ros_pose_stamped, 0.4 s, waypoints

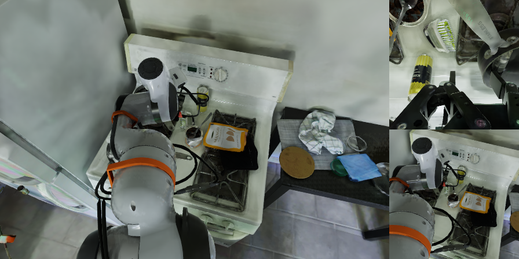R 737 213 196, 44 4 -90, 2 100 5, 52. Camera 179 -9 891, 53 11 -84, 21 -98 0
pose: {position: {x: 0.7372, y: 0.2126, z: 0.1963}, orientation: {x: 0.014, y: 0.974, z: 0.024, w: 0.224}}
gripper: {position: 0.0518}

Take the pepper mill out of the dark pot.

pose: {position: {x: 0.8085, y: 0.3368, z: 0.1798}, orientation: {x: -0.038, y: 0.970, z: 0.009, w: 0.242}}
gripper: {position: 0.0523}
